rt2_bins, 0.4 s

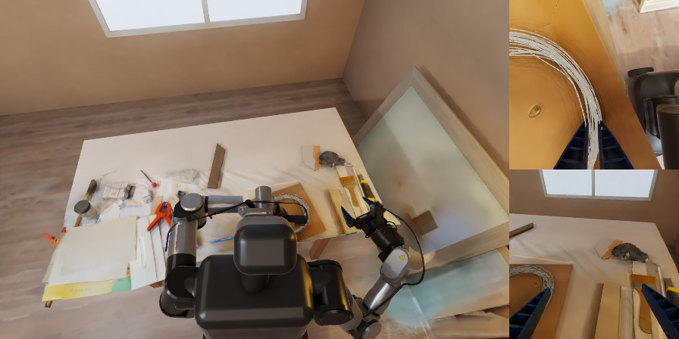R 341 -415 188, 90 35 -27, 37 -93 3, 101. L 294 -149 27, -3 -42 -91, -100 8 0, 9. Camera -154 -12 1177, 57 0 -82, -2 -100 -2

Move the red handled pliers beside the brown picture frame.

0 128 128 128 128 128 128 0 129 128 128 128 127 127 158
